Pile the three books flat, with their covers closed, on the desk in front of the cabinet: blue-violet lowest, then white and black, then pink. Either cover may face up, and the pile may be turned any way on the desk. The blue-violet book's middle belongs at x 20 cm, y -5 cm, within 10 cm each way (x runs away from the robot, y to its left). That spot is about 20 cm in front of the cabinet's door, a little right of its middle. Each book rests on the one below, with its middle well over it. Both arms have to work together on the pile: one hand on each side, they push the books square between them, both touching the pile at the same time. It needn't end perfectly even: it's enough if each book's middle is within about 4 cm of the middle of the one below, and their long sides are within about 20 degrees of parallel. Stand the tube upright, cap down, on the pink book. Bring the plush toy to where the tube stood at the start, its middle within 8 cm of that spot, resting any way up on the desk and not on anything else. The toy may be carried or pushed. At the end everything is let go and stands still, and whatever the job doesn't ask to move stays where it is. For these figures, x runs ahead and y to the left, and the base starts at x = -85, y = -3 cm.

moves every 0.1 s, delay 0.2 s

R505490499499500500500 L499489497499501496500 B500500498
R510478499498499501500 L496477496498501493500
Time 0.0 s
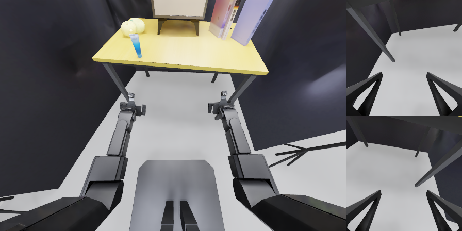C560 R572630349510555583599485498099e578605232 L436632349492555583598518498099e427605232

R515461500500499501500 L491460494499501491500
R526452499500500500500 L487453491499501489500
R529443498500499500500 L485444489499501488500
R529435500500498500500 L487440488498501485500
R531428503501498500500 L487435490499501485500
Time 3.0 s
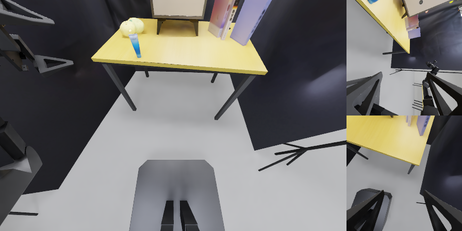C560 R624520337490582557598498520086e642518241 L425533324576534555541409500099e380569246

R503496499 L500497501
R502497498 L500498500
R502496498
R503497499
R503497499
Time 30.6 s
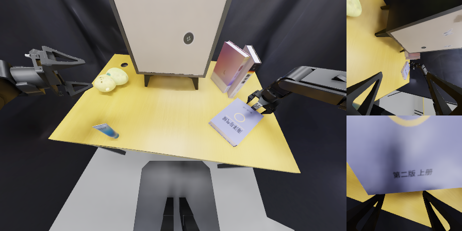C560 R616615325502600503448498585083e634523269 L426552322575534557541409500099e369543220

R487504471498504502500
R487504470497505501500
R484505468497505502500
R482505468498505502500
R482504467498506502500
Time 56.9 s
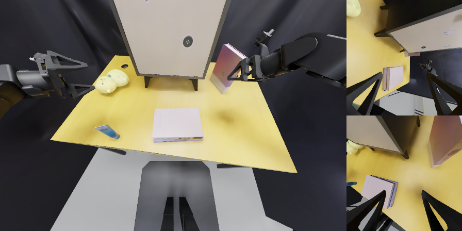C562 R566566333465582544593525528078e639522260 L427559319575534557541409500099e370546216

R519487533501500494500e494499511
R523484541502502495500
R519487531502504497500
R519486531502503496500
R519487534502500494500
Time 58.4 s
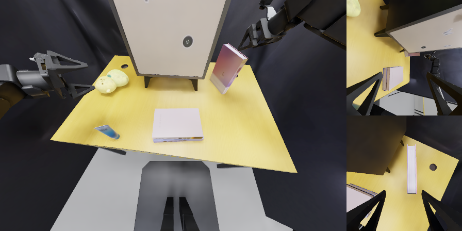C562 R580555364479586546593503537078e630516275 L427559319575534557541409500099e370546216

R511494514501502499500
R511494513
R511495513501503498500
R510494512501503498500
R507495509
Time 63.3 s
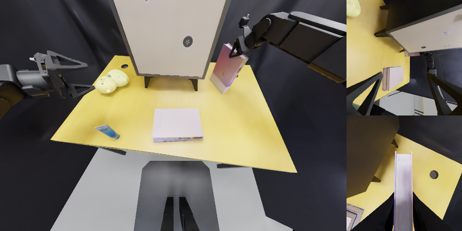C562 R579574381482586547593500536029e618523287 L427559319575534557541409500099e370546216

R500499500500500500472
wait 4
R500490494499501502490
R500481488498502504490
R497470473498502508490
R496458462499503511490
R492458462501502510490
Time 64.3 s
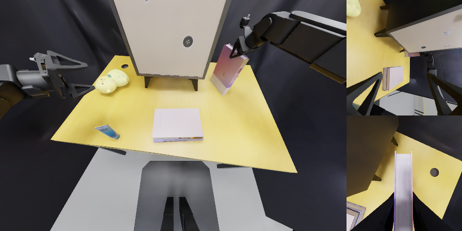C562 R579573376481589543595505531029e621522284 L427559318575534557541409500099e370546216

R487460467503501509490
R484465467503500509490
R487473476503499507490e513501482
R489477476502500507490e512504482
R487476473502502510490
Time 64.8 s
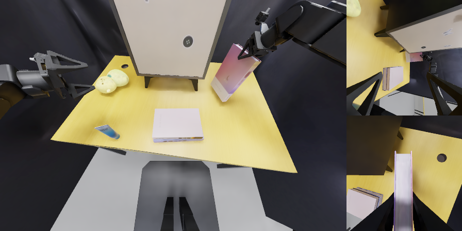C562 R578563358473587542595519524029e632522271 L427559319575534557541409500099e370546216

R487476464501501510490
R490478475503500507490
R487478476503500509490
R484479472502502512490
R482481464502501512490
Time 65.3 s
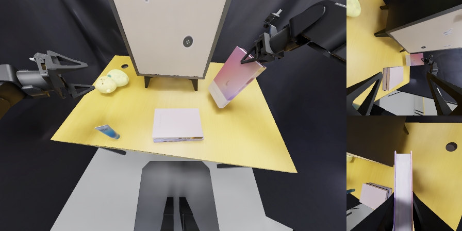C562 R575561346464584541593532517029e637524263 L427559319575534557541409500099e370546216

R488484475502499508490
R485486476502499509490
R482487474501502513490
R480485470502500512490
R478489472502500513490e505513481
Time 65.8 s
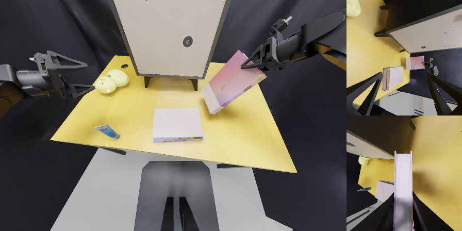C562 R568560332451576541586549512029e641526255 L427559319575534557541409500099e370546216

R475494472501501516490e504519482
R476494476501500514490
R475495477501499513490
R474493482502501515490
R478494483502500512490e498525490
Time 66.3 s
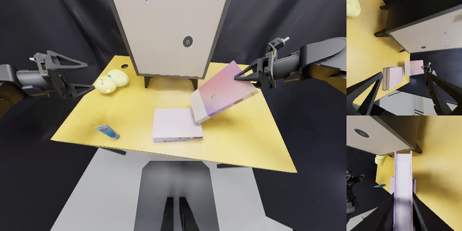C562 R558563320436564542573568507029e643534247 L427559319575534557541409500099e370546216

R474502481500499513490e494536491
R465501484502499517490
R465501483502498515490
R468501484501499514490e486542493
R467504486501499515490e480552490
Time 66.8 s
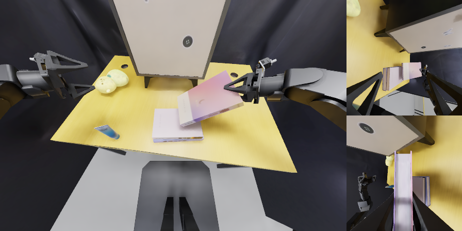C562 R547570312426551544557582503029e640548242 L427559319575534557541409500099e370546216

R462507486502499517490
R475500489502499511490
R480502492503500508490e481533489
R476505493504500510490e475541485
R468507489501500515490
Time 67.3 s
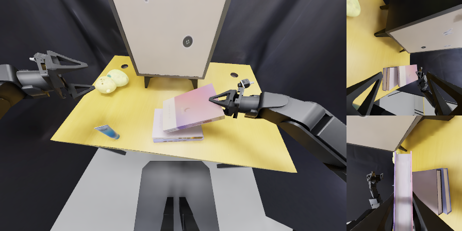C562 R535578308419537546542591502029e632567236 L427559319575534557541409500099e370546216

R476511488500499511490
R486510496501501507490
R489507499501501506490e483520488
R490502499502500505490e484518490
R492498500502500505490
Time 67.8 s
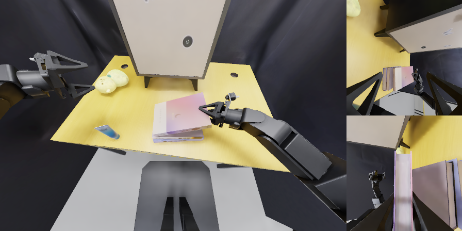C562 R527588303415528545531595499029e625579229 L427559319575534557541409500099e370546216

R497497502503500503490
R497496503502500503490
R495496502502500503490
R495498501502500503490
R496500501
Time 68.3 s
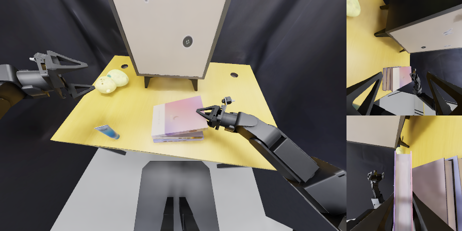C562 R526591303415526545529596500029e622582227 L427559319575534557541409500099e370546216

R497500501
R497498502
R497496502
R497495501
R497495501
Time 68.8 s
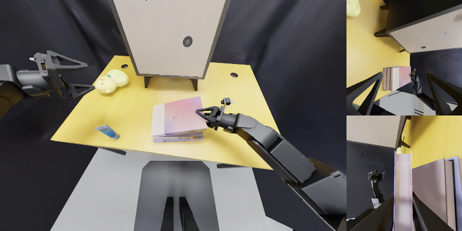C562 R526592303414524546528596501029e621583226 L427559319575534557541409500099e370546216

R497495501
R498495502
R499496501
R499496501
R499497501
R499497501
R499497500
R499498500
R500498500
R500498500
R500498500
hold
hold
R500498500
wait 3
R499499499500500500540
R499499499500500500540
R500499500500500500540
R500499500500500500540
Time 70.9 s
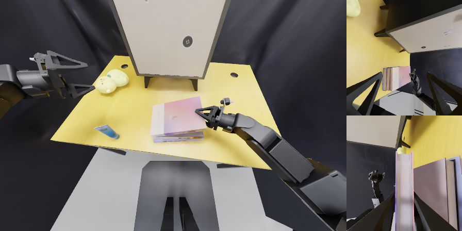C562 R525592303414523546527596501054e621584226 L427559319575534557541409500099e370546216

R500499500500500500531
R500499500500500499518
hold
R500498499
R500498499
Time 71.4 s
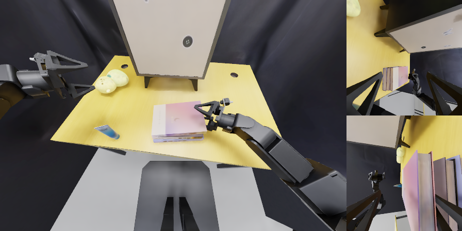C562 R525592303414524546527596500100e621584226 L427559319575534557541409500099e370546216

R500498500
R499501500501499494500 L509504499500501505495
R497505499501499488500 L518510497500501510495
R495503501502499484500 L529512493500504515490e503509512
R496498503504499482500 L533506492502506519493e504511517
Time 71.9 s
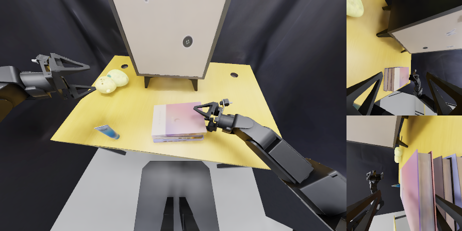C562 R525596302417532545535594498100e621583228 L429564318572539557546411503095e370546218

R502497503504498481500 L538503492503506516490
R508496503504498481500 L539511489501506517494
R516496505504499480500 L535514490501506517490
R518496504503499481500 L535514490502506516493
R512494504503499488500 L527508493502505509500
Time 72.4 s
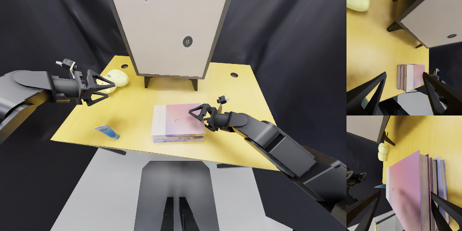C562 R527599302432557545564576500100e622580239 L441574315555564553575434502078e371548227

R515495504503499490500 L527509493501506508500
R526503504501500487500 L521517496501503513495
R528501507502500487500 L527516494500505509500
R532503510502500489483 L527519491500505507500
R535507508501499490483e519476491 L518523495501503510500
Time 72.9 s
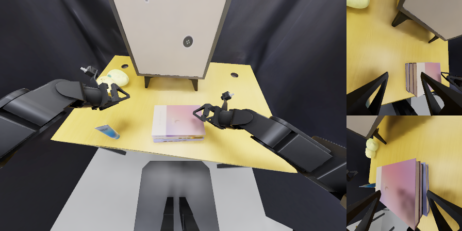C562 R534598303443568546578562505101e627572245 L451585312543575550587451499070e375552238

R546513511501500488492e521473486 L522528493500504510500
R533513509500502492500 L517513496501504505500
R534519510499504490488 L514514495500504503500
R534524508499501488488 L507521498502502506500
R542529509499501485494 L509532495500502508500
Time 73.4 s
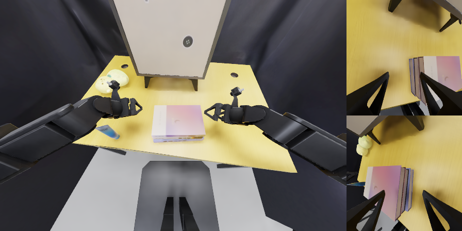C562 R545598305448571547584553513077e634562244 L457597309533581549593465496070e380558247

R534522508498502488500 L509522496499501504500
R522523507499502489500 L508518496499501502500
R514523509501500489500 L504518498501501503500
R512523509500500490500 L505523495499501503500
R511518510501501491500 L505522493498501503500
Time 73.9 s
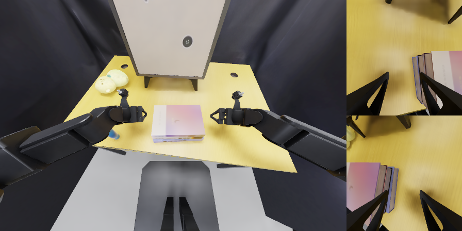C562 R555609306460580546592537516070e635559244 L459608308526583550596473494070e383562250

R508514508500501493500 L503514496
R507513508500501494500 L503511497
R507511509500502495500 L503509497500500501500
R505512508500502495500 L504509497
R505510508501501495500 L505508497500501501500
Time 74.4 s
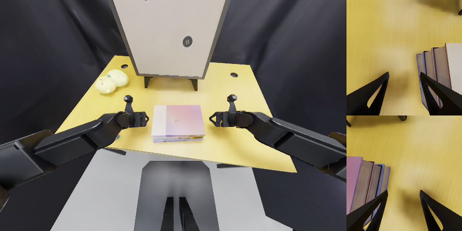C562 R556615307467582546594528518070e634560247 L460615306524584549597477493070e385565250

R505510507500501495500 L503508497
R507510508500502495500 L504507498
R505508508501502496500 L503506498
R506505507501502497500 L502504499
R506503506 L502502499
